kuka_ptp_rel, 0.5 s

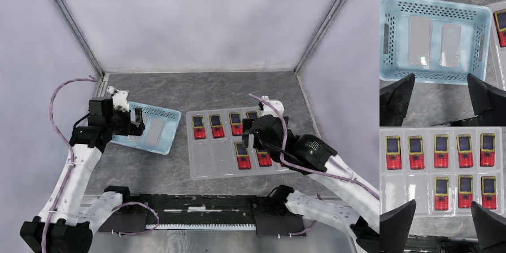R joints 47 52 60 -57 34 31, 207 -201 240, 78 2 -62, 4 -100 2, 89. L joints -5 56 54 -42 7 1, 270 270 201, 71 -17 -69, -16 -98 8, 89. Camera -111 18 857, 50 3 -87, 1 -100 -3

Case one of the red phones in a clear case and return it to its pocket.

R: PTP_REL {A1 0.03, A2 0.53, A3 0.22, A4 -0.33, A5 -0.28, A6 0.14}
L: PTP_REL {A1 -0.29, A2 4.40, A3 1.21, A4 -1.30, A5 -1.00, A6 2.25}
